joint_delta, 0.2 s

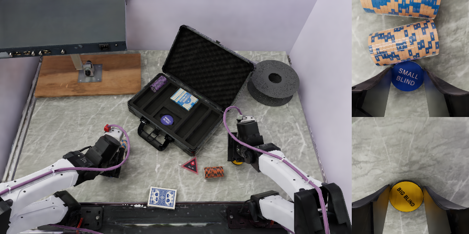R joints 14 63 23 -18 8 12, 223 -265 18, 54 0 -84, 0 -100 0, 48. L joints -41 60 22 -24 -14 -24, 174 191 18, 51 -13 -85, -23 -97 0, 47. Camera -180 -10 958, 51 -3 -86, -1 -100 2

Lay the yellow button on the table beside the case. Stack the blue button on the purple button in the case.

R496499499481493505486 L505491497483512503487
